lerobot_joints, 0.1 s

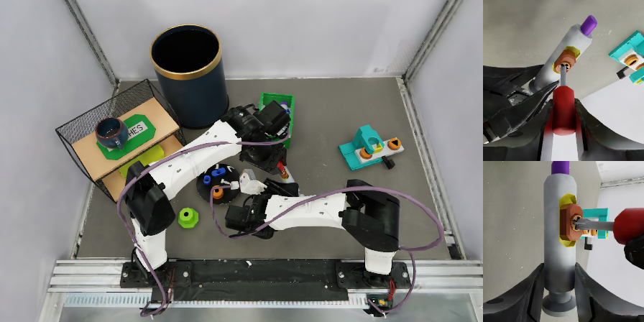R joints 74 107 68 -59 70 29, 220 -80 123, 88 -29 -37, 21 -45 87, 32. L joints -51 107 104 -70 1 -109, 250 -43 196, 17 -24 -95, 83 -49 28, 22. Camera -157 31 965, 48 3 -87, 1 -100 -3
{"right_j1.pos": 74.3, "right_j2.pos": 106.9, "right_j3.pos": 68.4, "right_j4.pos": -59.4, "right_j5.pos": 69.7, "right_j6.pos": 29.5, "right_grip.pos": 37, "left_j1.pos": -50.6, "left_j2.pos": 106.6, "left_j3.pos": 103.9, "left_j4.pos": -70.1, "left_j5.pos": 0.8, "left_j6.pos": -108.8, "left_grip.pos": 25}

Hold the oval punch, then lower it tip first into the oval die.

{"right_j1.pos": 74.3, "right_j2.pos": 107.4, "right_j3.pos": 68.5, "right_j4.pos": -59.7, "right_j5.pos": 68.4, "right_j6.pos": 30.1, "right_grip.pos": 0, "left_j1.pos": -50.8, "left_j2.pos": 106.7, "left_j3.pos": 105.3, "left_j4.pos": -70.9, "left_j5.pos": 0.9, "left_j6.pos": -107.8, "left_grip.pos": 0}
